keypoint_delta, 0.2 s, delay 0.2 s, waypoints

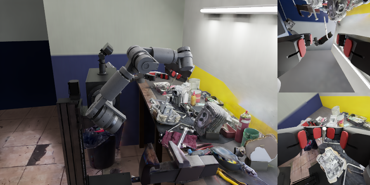R 256 422 1479, 7 55 84, 86 39 -33, 2. L 172 467 1608, 36 -16 -92, 93 0 36, 106. Base. Head 0 45. Camera 724, 0 34 94, 100 0 0

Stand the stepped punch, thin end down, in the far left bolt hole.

R505490515503532477495526478 L500499503496503497504501501 B500500500 E500500
